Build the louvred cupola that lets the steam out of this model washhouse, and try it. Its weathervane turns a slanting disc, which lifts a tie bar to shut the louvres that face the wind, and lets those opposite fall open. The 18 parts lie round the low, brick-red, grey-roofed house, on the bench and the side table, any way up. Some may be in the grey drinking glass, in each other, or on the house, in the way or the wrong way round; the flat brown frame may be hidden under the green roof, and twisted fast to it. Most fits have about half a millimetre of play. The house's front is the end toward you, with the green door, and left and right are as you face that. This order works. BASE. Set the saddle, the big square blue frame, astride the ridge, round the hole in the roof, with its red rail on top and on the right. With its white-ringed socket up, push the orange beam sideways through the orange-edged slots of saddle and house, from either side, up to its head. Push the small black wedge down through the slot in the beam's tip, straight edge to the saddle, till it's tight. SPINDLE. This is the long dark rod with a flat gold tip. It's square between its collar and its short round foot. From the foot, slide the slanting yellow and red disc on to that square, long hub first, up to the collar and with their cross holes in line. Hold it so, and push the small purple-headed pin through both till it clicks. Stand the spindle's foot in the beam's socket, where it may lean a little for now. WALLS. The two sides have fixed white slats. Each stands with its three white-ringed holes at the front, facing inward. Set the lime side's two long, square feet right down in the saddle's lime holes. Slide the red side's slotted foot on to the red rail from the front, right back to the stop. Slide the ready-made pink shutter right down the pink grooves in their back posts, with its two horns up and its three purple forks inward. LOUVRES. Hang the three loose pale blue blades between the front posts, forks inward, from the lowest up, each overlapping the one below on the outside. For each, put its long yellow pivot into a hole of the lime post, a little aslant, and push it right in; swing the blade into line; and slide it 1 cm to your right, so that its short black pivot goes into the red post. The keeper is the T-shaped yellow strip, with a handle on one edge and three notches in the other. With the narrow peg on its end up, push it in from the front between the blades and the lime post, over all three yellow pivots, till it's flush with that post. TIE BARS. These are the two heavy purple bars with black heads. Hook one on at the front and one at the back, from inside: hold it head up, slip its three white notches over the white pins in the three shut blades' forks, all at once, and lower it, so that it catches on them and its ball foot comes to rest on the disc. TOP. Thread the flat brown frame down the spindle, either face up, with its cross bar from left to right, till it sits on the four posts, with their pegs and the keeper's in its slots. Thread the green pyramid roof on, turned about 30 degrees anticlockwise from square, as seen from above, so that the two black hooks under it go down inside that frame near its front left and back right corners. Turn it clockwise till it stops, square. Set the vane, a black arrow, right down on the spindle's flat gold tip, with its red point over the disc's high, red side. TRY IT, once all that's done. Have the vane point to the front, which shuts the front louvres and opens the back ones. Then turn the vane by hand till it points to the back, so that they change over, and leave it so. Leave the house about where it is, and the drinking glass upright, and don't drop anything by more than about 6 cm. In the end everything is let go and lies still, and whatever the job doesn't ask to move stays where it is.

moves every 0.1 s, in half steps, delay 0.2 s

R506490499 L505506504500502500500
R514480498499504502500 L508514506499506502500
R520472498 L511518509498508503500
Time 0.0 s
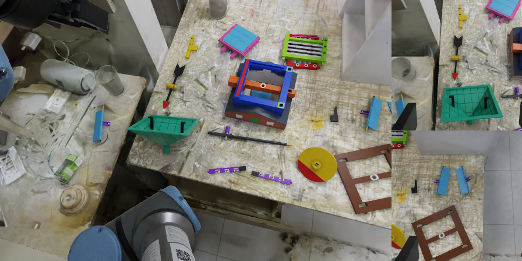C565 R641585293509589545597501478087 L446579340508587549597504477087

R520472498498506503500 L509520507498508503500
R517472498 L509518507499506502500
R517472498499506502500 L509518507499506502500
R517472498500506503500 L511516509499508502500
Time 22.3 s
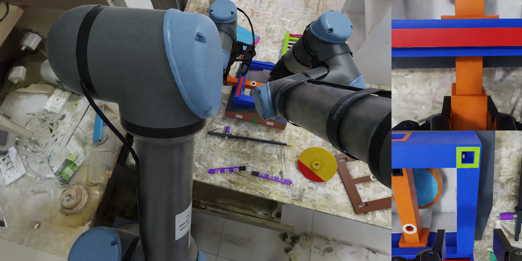C565 R538682361467594508469498405044 L506702391500600500468500405029

L500500500
L504500498
hold
hold
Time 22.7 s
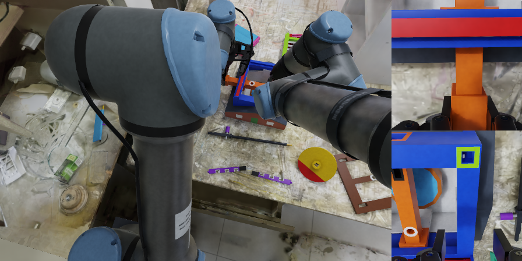C565 R538682361467594508469498405044 L505702391499600500469500405029

hold
L502500501
L503500500
L496498502
L488500506
L479500507
L475500508
L474500507
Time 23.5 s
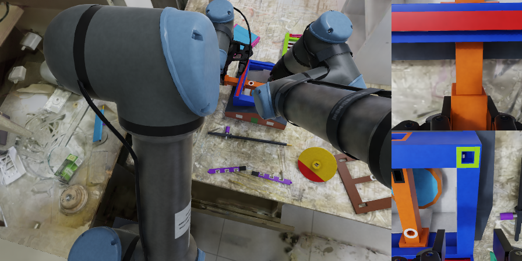C565 R538682361467594508469498405044 L504702391500600500468500405029

L478498508
L478498508
L478498508
L478498508
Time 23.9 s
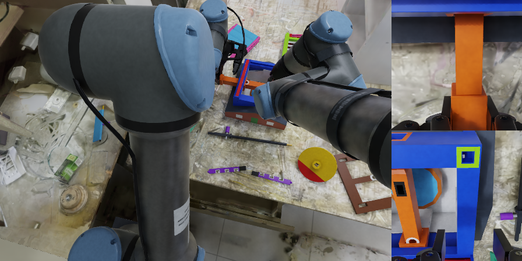C565 R538682361467594508469498405044 L500702393500600500469500405029

L480496509
L481496508
L481496508
L478498508
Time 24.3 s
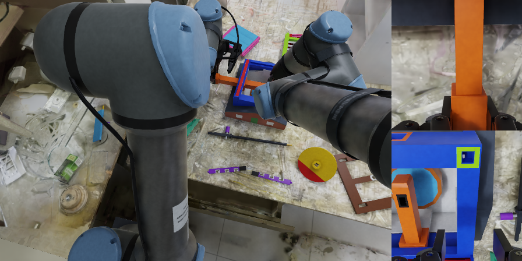C565 R538682361467594508469498405044 L496702394500600500468500405029

L478498508
L478498508
L480498509
L480498509
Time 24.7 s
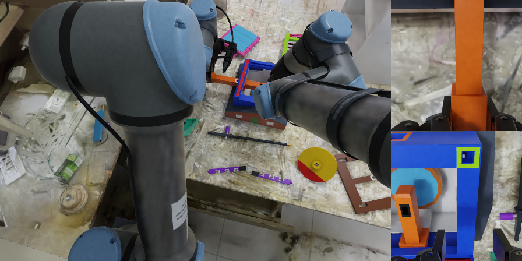C565 R538682361467594508469498405044 L492703395500600500469500405029

L480496509
L478496508
L478498508
L478498508
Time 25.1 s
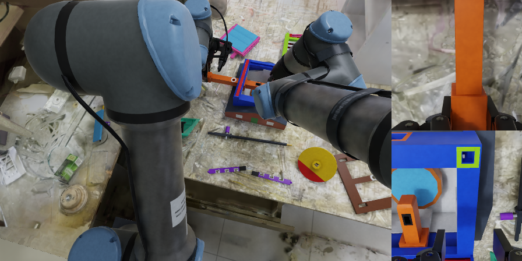C565 R538682361467594508469498405044 L489702396500600500469500405029

L480498509
L480498509
L481498508
L480498509
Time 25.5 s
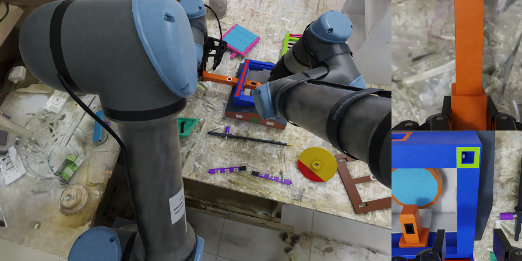C565 R538682361467594508469498405044 L485702398500600500469500405029

L480498509
L480498509
L478500508
L478500508
